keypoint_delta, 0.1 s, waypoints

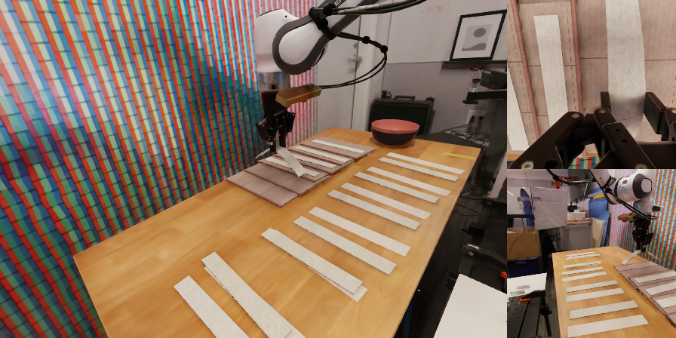R 51 265 707, 2 100 5, -77 4 -63, 33. Camera 396, -4 43 90, 100 9 0

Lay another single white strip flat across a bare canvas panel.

R494537535475503471527499512
